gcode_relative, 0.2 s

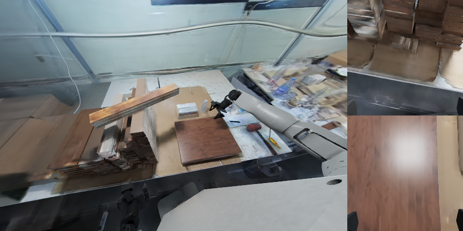R 510 -487 196, 14 48 -87, 96 -29 -1, 88. L 275 202 181, 70 -6 -71, -9 -100 0, 89. Base. Head -25 52. Camera 179 26 825, 57 -26 -78, -42 -91 0

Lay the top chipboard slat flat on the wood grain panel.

T1 G91 G1 X15.0 Y46.3 Z30.7 A4.6 B-1.0 C2.8 S89.9
